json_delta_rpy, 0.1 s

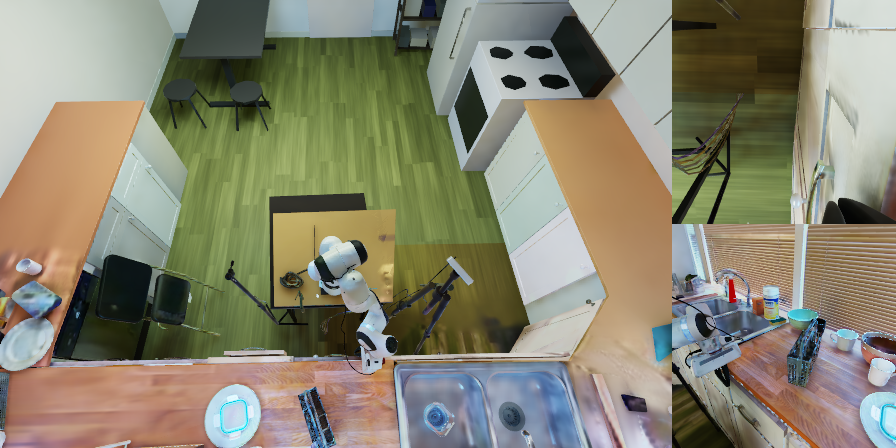R 389 92 -29, -3 -42 -91, 100 -4 -2, 0. Camera 576 -22 1701, -48 3 -88, 7 100 0

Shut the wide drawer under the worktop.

{"arm": {"position": {"x": -0.7, "y": 0.0, "z": -0.6}}}
